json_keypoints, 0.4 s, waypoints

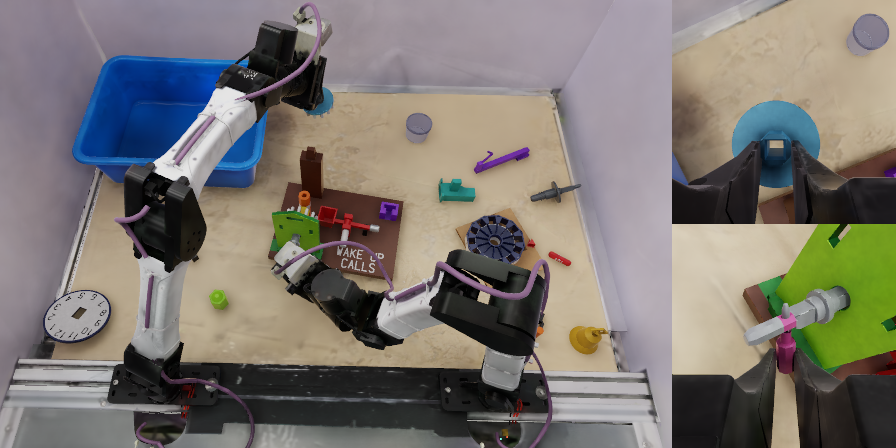R 231 64 67, 73 61 -32, 69 -63 36, 12. L 537 44 220, 68 -45 -58, -49 -87 10, 22. Camera -158 -1 963, 47 0 -88, 2 -100 2
{"right": {"points": [143.9, -8.7, 106.2, 220.0, 74.3, 61.8, 241.9, 54.2, 73.1]}, "left": {"points": [455.3, 97.3, 290.0, 526.8, 25.7, 222.3, 547.0, 61.9, 218.2]}}

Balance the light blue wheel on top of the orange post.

{"right": {"points": [153.3, -8.0, 108.4, 238.3, 67.0, 67.9, 251.3, 53.5, 75.1]}, "left": {"points": [383.5, 124.6, 349.4, 433.6, 41.9, 277.1, 456.2, 58.6, 279.1]}}
